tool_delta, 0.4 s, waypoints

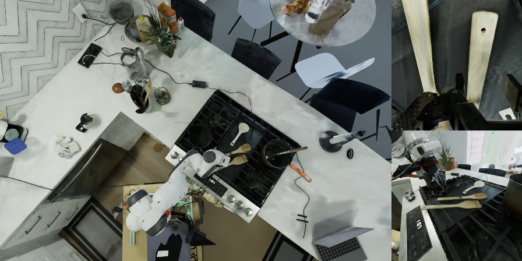R 178 1411 158, 29 95 10, -34 0 94, 43. Camera 1491, 0 97 24, 100 0 0

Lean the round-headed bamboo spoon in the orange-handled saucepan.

R502500545500500500499
